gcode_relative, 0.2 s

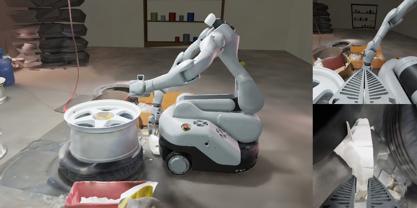R 422 -162 82, 10 26 -96, 92 34 18, 34. L 429 55 510, -2 -92 -38, -100 0 3, 0. Camera 109 1775 1073, 14 -93 -34, -99 -15 0

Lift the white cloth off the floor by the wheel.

T1 G91 G1 X0.0 Y0.0 Z0.0 A0.0 B0.0 C0.0 S24.9
